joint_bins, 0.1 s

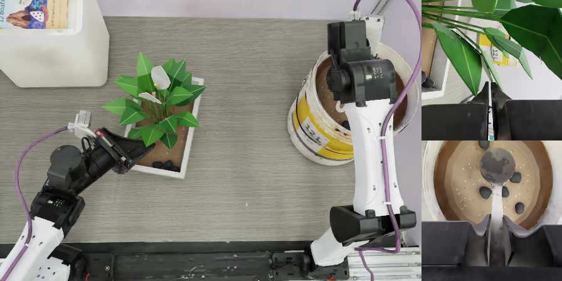R joints 7 102 123 -80 33 16, 376 -344 314, 49 -49 -72, -40 -86 31, 15. L joints -18 53 29 10 25 -79, 267 107 226, 69 -68 -23, 11 -22 97, 0. Camera 3 0 1054, 31 -4 -95, -1 -100 4

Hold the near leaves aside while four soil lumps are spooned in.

128 127 127 129 128 127 0 128 128 128 128 128 128 0
